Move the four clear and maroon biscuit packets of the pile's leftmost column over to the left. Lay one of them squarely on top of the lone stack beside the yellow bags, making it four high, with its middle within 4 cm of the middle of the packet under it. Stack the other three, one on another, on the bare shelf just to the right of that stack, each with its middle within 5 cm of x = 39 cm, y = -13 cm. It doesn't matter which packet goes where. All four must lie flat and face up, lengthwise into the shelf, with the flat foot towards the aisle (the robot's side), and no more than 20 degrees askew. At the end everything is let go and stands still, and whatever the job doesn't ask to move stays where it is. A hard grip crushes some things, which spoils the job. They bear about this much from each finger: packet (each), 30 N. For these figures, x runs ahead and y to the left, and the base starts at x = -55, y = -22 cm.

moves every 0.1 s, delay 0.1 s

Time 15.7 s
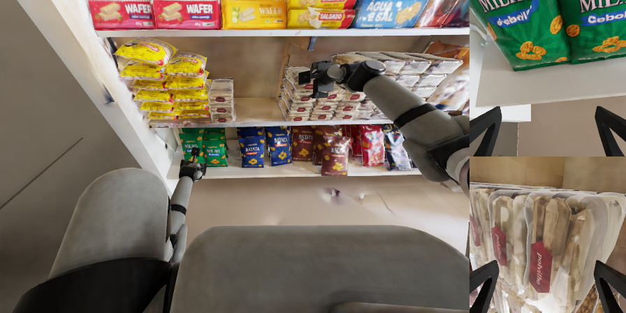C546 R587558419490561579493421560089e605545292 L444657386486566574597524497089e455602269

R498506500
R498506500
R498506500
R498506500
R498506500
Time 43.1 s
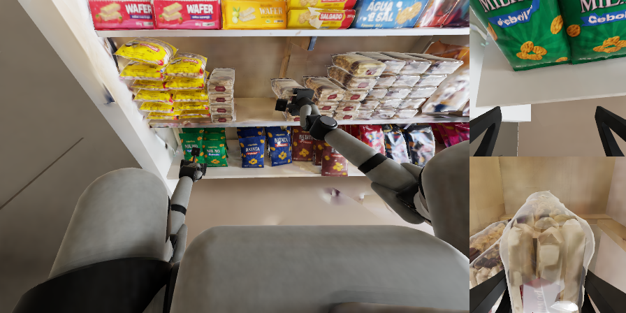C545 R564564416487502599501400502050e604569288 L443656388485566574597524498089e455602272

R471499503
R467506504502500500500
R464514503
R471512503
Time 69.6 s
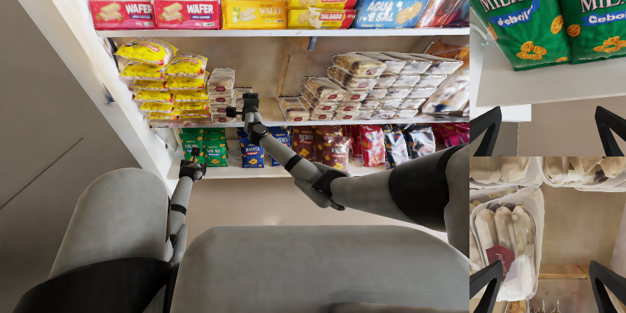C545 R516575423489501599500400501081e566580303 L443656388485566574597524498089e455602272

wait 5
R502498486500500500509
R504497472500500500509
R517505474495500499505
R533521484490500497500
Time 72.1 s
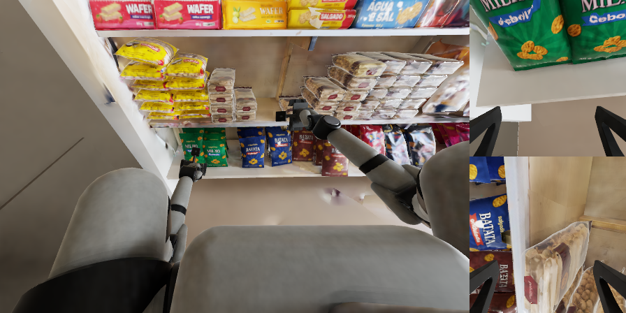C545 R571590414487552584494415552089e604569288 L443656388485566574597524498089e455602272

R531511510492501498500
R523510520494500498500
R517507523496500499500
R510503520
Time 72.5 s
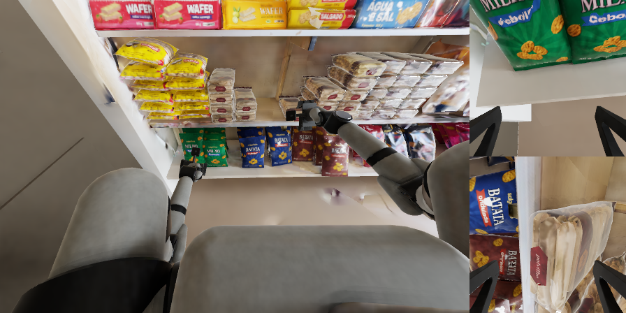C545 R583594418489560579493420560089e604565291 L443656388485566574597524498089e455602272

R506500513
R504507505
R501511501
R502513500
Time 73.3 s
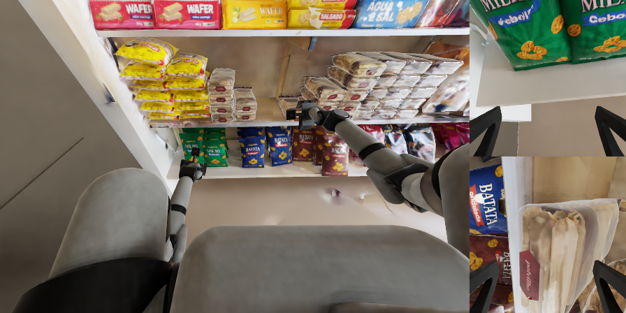C545 R585597424488560579493420560089e600565295 L443656388485566574597524498089e455602272

R502514498
R502512498
R501509498
R502509497497500499500
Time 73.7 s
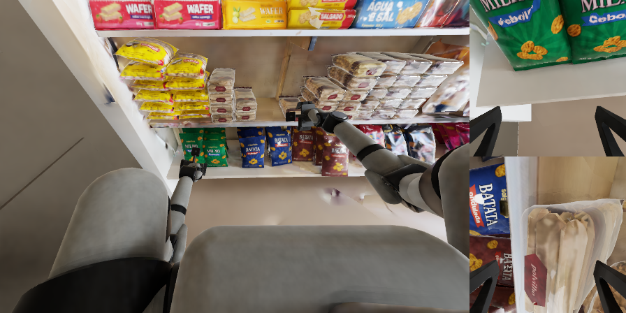C545 R585599424488559580493420559089e599565296 L443656388485566574597524498089e455602272

R502509497497501499500
R502508497
R501508497
R501508497
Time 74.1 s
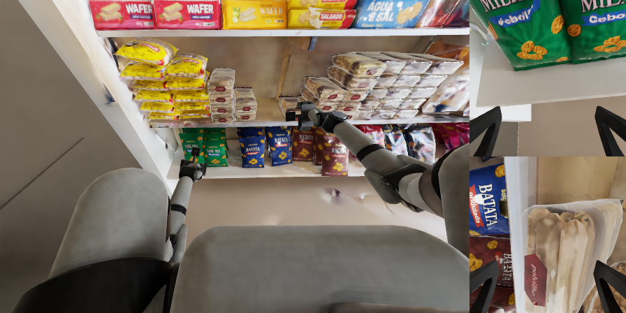C545 R585599424488559580493420559089e599565296 L443656388485566574597524498089e455602272

R501507497
R501507497
R501507497
R501506497
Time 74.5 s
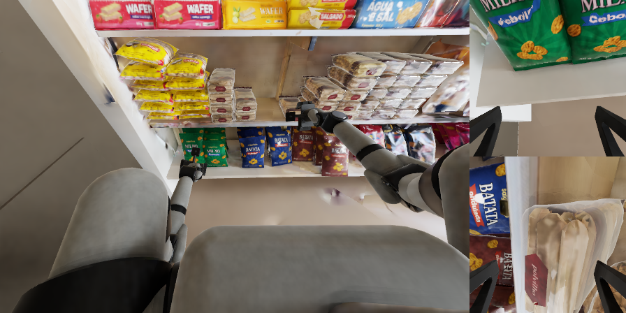C545 R585599424489560579493420559089e599566296 L443656388485566574597524498089e455602272

R500506497
R498506497
R498506493
R499506488
R498506486
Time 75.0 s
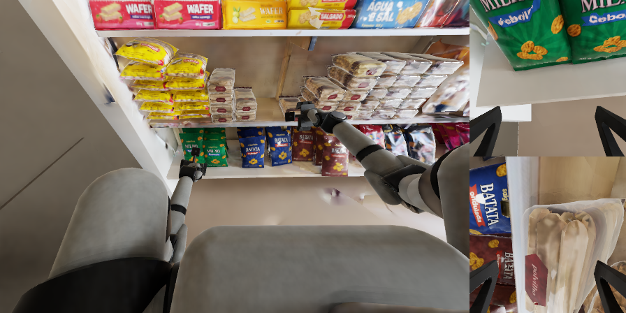C545 R584599423490560579493420559090e599566295 L443656388485566574597524498089e455602272

R500506486
R500506486
R500506485
R500506485
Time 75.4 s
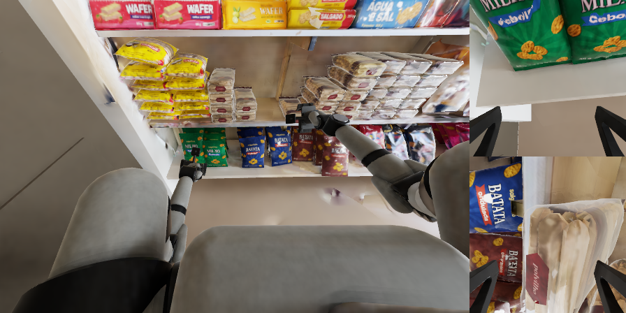C545 R584599419490560579492420559090e603567291 L443656388485566574597524498089e455602272

R500506485
R500502492506499502500
R499499498514499503500
R500498502518500503495
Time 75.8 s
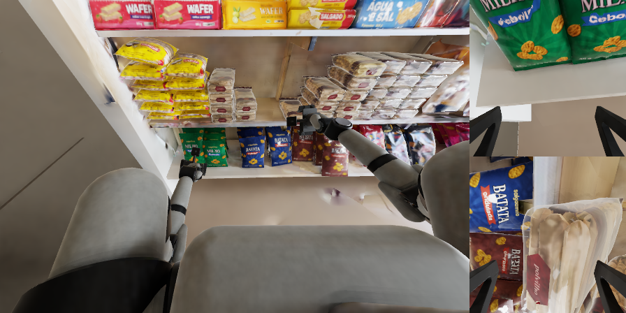C545 R584599415489556582493417555090e605569287 L443656388485566574597524498089e455602272

R499495504519500502495
R500493506520500503500
R499493507520500503500
R498491508518500503495
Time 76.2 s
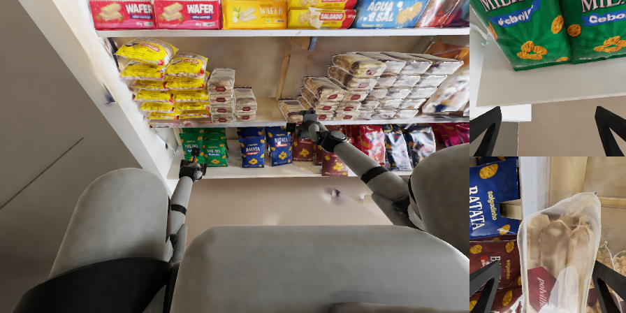C545 R584600417488534593495406533085e603575285 L443656388485566574597524498089e455602272

R498489508517499503495
R499488507514499502490
R500488507515500502490
R500487508516500502490
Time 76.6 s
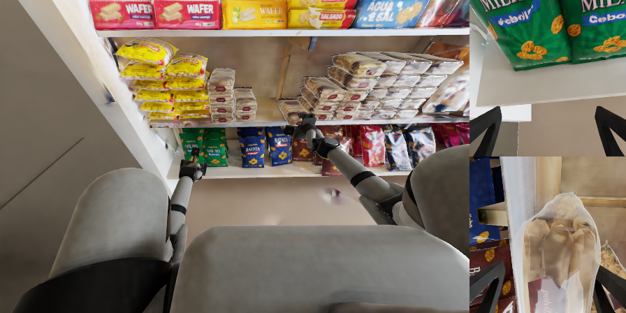C545 R584599419487514598498401514075e598579286 L443656388485566574597524498089e455602272

R500488508514500502500
R500489505508500501500
R500490503504500501500
R501489502
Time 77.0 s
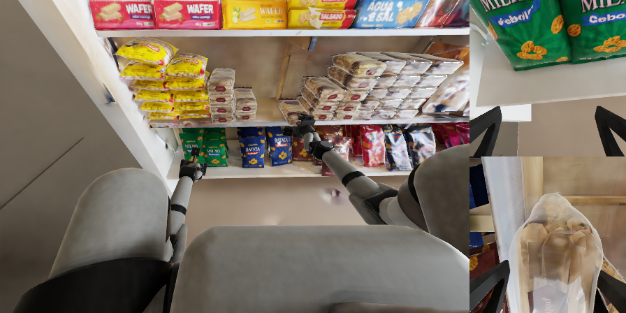C545 R583598420487502599500400502069e594581289 L443656388485566574597524498089e455602272

R501489502
R502489502
R502489502
R501492501
R501493501
R501494501
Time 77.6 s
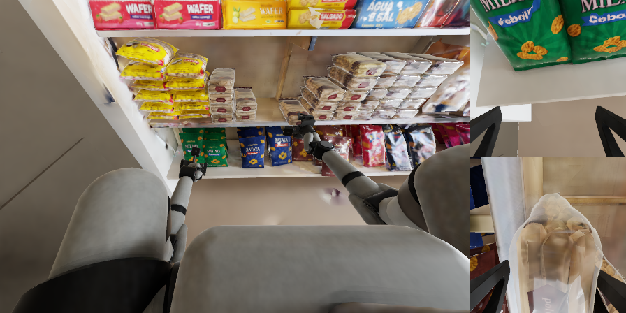C545 R583598420486501599500400501068e594581289 L443656388485566574597524498089e455602272

R501495501
R500496501
R500496501
R500497500
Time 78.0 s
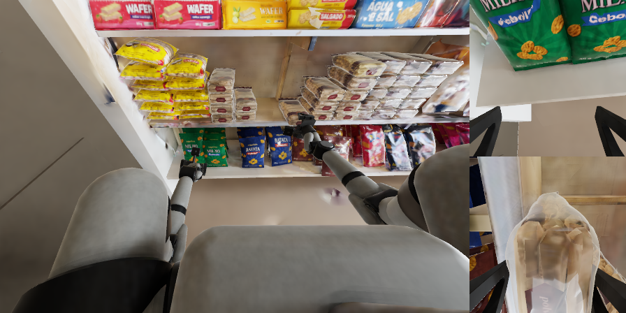C545 R584598421486501599501400501068e594581289 L443656388485566574597524498089e455602272

R500497500
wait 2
R499497497500500500495
R499496495500500500495
R500499495499500500490
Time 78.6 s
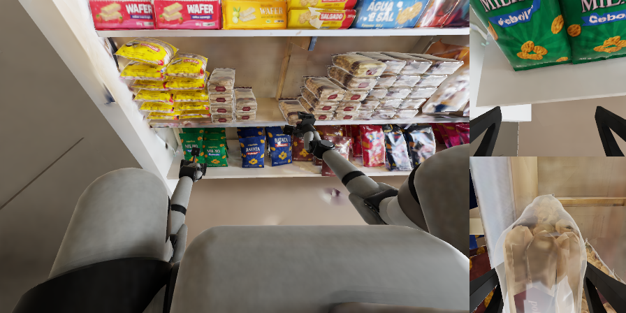C545 R583596421486499599501400499066e594581289 L443656388485566574597524498089e455602272

R502507497498501500490
R501506498498501501490e495509496
R500503499498500501490e494509496
R499504499498500500495
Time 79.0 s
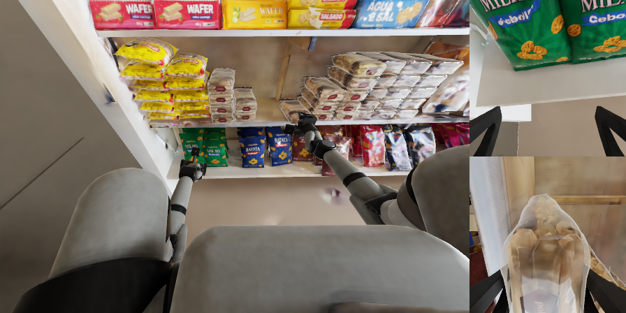C545 R584594420487499599500400499054e595582288 L443656388485566574597524498089e455602272

R496504499499499500490
R497495500499500500490
R498487500499500500495
R491471500500500500495
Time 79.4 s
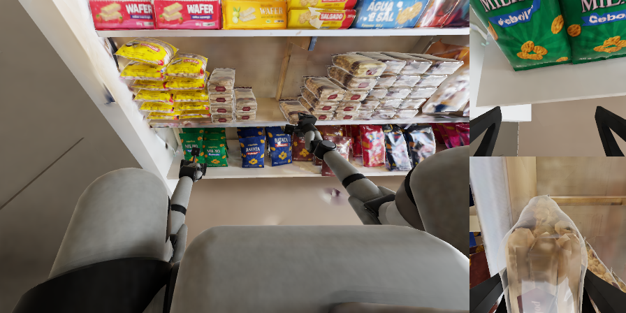C545 R583594420486500599500400500050e594583287 L443656388485566574597524498089e455602272

R488461500501501500495e502503495
R482452501501500500505e500501498
R484453501
R485454500
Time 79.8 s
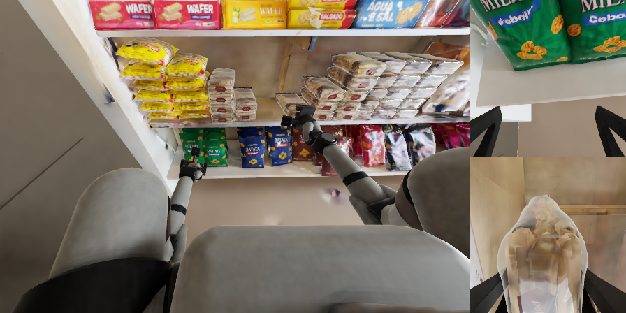C545 R576582419485502599500400502050e595583286 L443656388485566574597524498089e455602272

R485452501
R477459501
R470470501
R477484501
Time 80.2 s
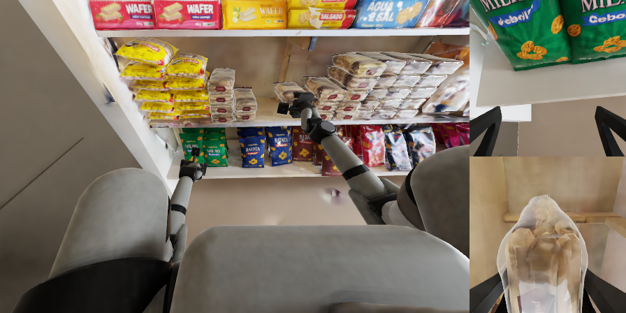C545 R568568420486502599500400502050e595582288 L443656388485566574597524498089e455602272

R476483501
R475478502
R478476501503501500500
R473482501503500501500
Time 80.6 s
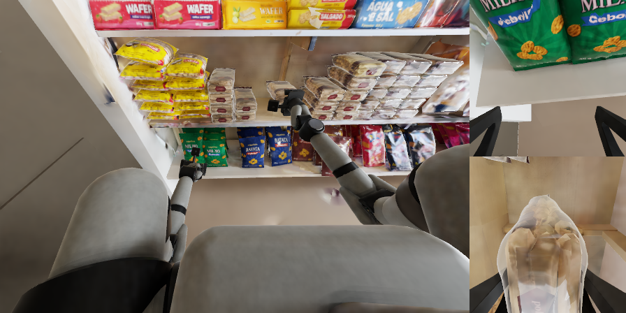C545 R557566420486503599500400503050e591582290 L443656388485566574597524498089e455602272

R473490502
R467493502
R464492501
R468490502
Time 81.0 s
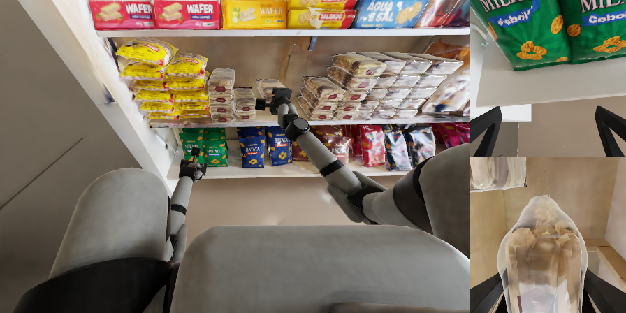C545 R544565420486502599500400502050e585583294 L443656388485566574597524498089e455602272

R469490502
R467490502
R468491503
R473490503
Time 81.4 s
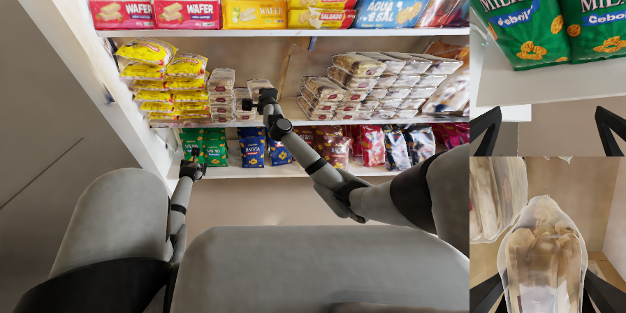C545 R531565420486502599500400502050e578583297 L443656388485566574597524498089e455602272

R481489502e488493509
R487493502
R490497502
R490497501
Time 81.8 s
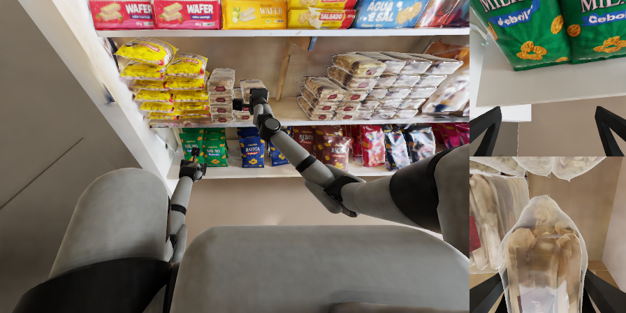C545 R522566420486503599500400503050e573582300 L443656388485566574597524498089e455602272

R492496501
R494494501503501500500
R496494501
R495495501
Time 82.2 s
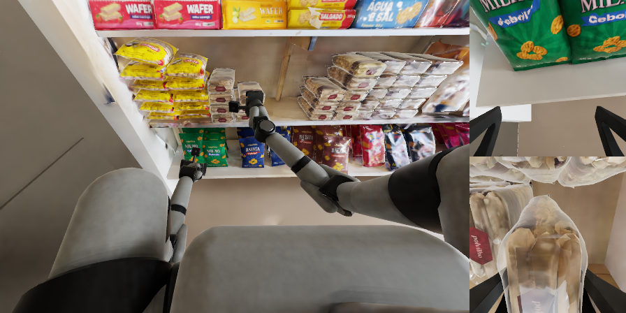C545 R519568420486503599500400503050e570582300 L443656388485566574597524498089e455602272

R495495501
R495495501
R498494501
R501494501
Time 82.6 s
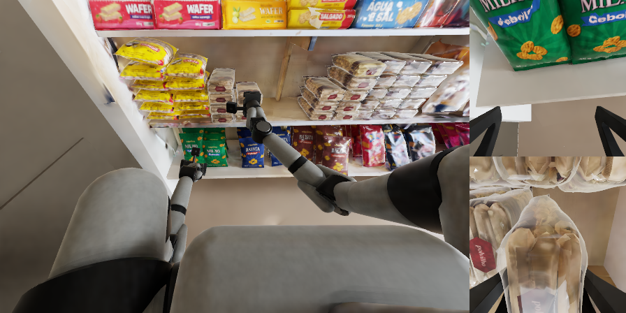C545 R517568420486502599500400502050e568582301 L443656388485566574597524498089e455602272

R502494501
R502494502
R502494502
R501494501
R502495501
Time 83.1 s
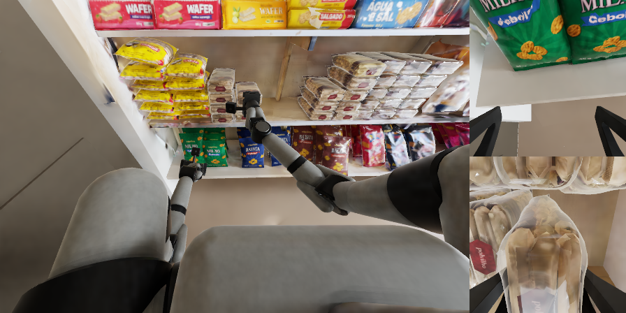C545 R516568420486502599500400502050e568582301 L443656388485566574597524498089e455602272

R502496501
R502496500
R500497500
R500497500
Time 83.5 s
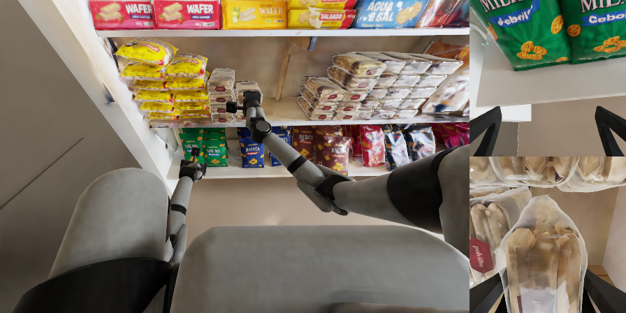C545 R517568420487501599500400501051e568582301 L443656388485566574597524498089e455602272

R500498500
R500498500
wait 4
R497506500
R495513501
R496516501
R498514500
R499509499499500500532
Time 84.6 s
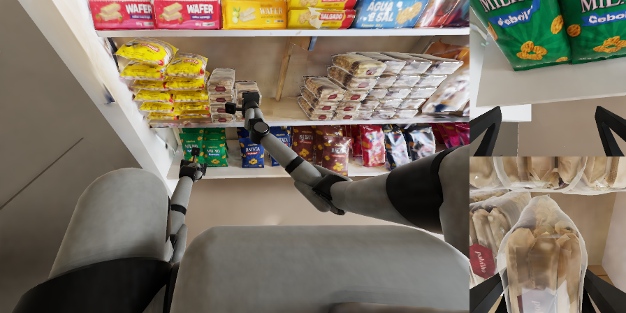C545 R516569421487499599500400499051e566582301 L443656388485566574597524498089e455602272

R499508500498500500532
R499507500498500500522
R500509500
R500510500
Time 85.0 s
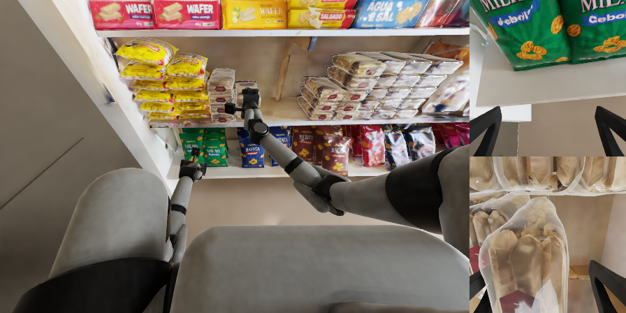C545 R515569421487498599501400498081e566582301 L443656388485566574597524498089e455602272

R500508500
R500505500
R501504485
R501504470
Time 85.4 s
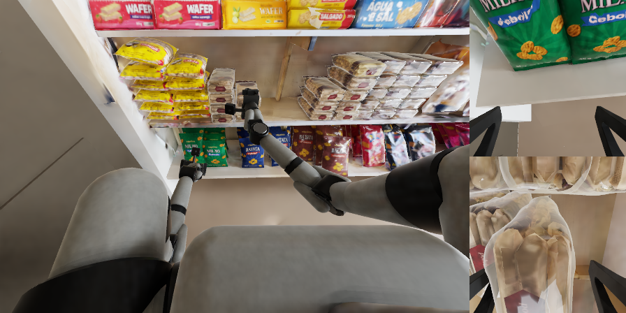C545 R515570420487499599501400499081e567583300 L443656388485566574597524498089e455602272

R500505473
R505505474
R507500469
R502499474
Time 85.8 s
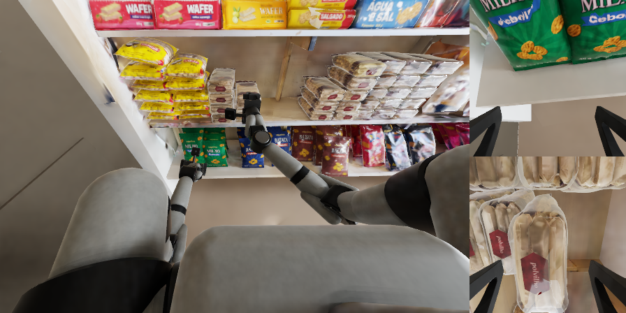C545 R516569409487499599501400499081e572586295 L443656388485566574597524498089e455602272

R502489491
R503475500498502499500
R500471510
R497475520
